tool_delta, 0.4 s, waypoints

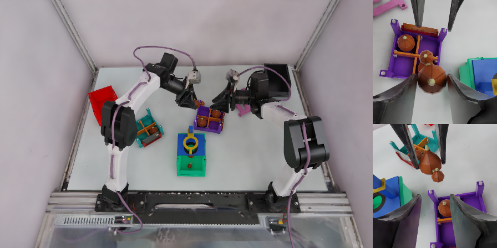R 96 781 550, -96 19 21, 25 24 94, 38. L 16 788 558, 85 50 -14, -8 -15 -99, 39. Camera 968, -2 87 50, 100 3 0

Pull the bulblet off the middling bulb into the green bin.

R512489502505502494501 L498516497492503496461
